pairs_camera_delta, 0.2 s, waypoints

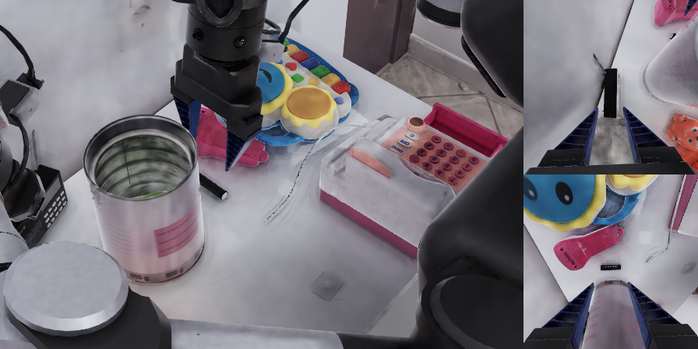R -64 -30 1082, -9 73 68, 75 50 -43, 63. L -294 32 992, 0 21 98, 93 37 -8, 48. Camera 877, 0 -65 -76

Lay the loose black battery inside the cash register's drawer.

R: position x=+0 y=+0 z=+1 grip=+1 | L: position x=+0 y=+1 z=+0 rotation rx=-0.2 ry=+0.0 rz=-0.1 grip=+1
